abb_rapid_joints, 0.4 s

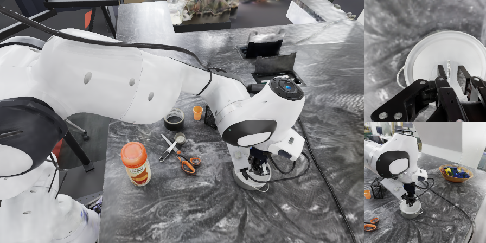R joints -2 10 -4 -114 1 128 4, 600 -60 74, 6 0 -100, 19 98 1, 22. Camera 284 -285 697, 21 59 -78, 94 -33 0
MoveAbsJ [-1.6,9.7,-4.4,-114.0,1.2,127.6,3.6], vmax, fine, tool0;
g_MoveTo 22.0;

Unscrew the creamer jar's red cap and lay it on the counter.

MoveAbsJ [-0.8,-2.6,-3.4,-119.1,-0.3,119.7,7.6], vmax, fine, tool0;
g_MoveTo 21.7;
